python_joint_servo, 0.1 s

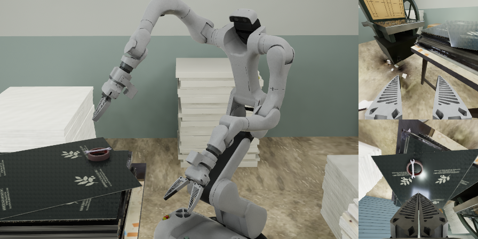R joints 61 -9 -158 -83 10 7 38, 582 -213 296, 53 -22 -82, 38 92 0, 0. L joints 67 -1 0 -102 0 54 0, 522 223 38, 78 -1 -63, -1 -100 1, 119. Base. Camera 1476 1182 880, -67 -66 -34, -71 71 0
right.servo_j([1.068, -0.159, -2.756, -1.444, 0.173, 0.122, 0.657])
right.gripper.move(0.000)
left.servo_j([1.172, -0.010, 0.003, -1.786, 0.007, 0.942, -0.005])
left.gripper.move(0.119)
base.move(0.000, 0.000, 0.000)

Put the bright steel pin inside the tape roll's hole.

right.servo_j([0.977, -0.202, -2.673, -1.422, 0.078, 0.101, 0.698])
